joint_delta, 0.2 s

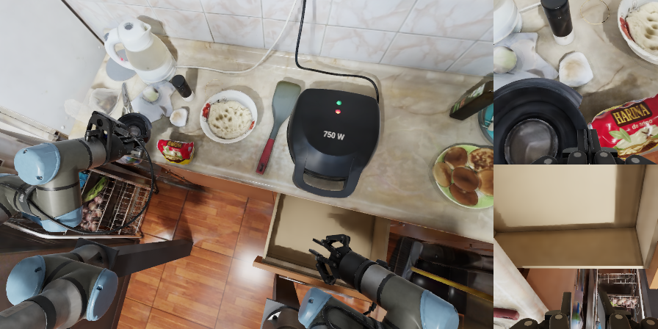R joints -104 -82 -154 -30 131 84, 269 -369 67, 18 61 -77, -98 15 -11, 27. L joints -87 -78 -141 -20 86 17, 448 214 160, 53 -6 -85, -25 -96 -9, 5. Camera 294 -250 814, 22 18 -96, 25 -96 -13

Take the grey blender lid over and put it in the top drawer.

R531517504493496541501 L496518506475492509495
